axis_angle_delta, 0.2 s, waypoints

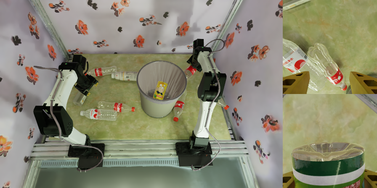R 527 -387 119, 37 -26 -89, -71 -70 -9, 58. L 308 276 182, 19 -11 -98, 77 -60 22, 50. Camera -180 -1 942, 51 -1 -86, -2 -100 0

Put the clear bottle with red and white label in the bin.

right position: 0.0 0.0 0.0; rotation: -0.21 0.97 -0.15 0.1; gripper: 5.2
left position: -2.8 1.8 -1.4; rotation: -0.36 0.63 0.69 8.9; gripper: 4.9
